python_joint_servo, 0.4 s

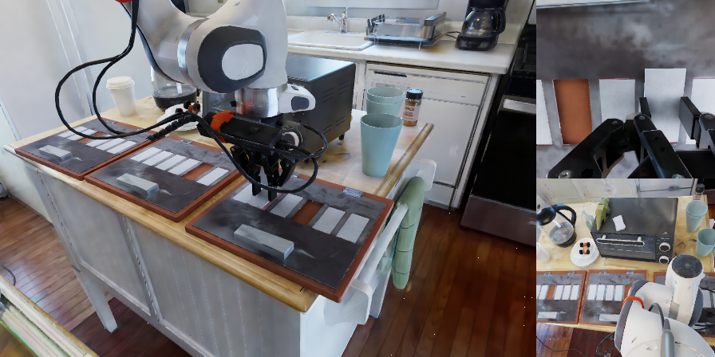R joints -59 23 28 -132 -21 150 -13, 455 -255 41, -1 1 -100, 2 100 1, 33. Camera 1 -567 410, 71 47 -52, 54 -84 -3
arm.servo_j([-1.029, 0.404, 0.486, -2.296, -0.371, 2.610, -0.231])
arm.gripper.move(0.033)

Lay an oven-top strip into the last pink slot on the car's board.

arm.servo_j([-0.986, 0.443, 0.462, -2.265, -0.408, 2.625, -0.188])
arm.gripper.move(0.000)
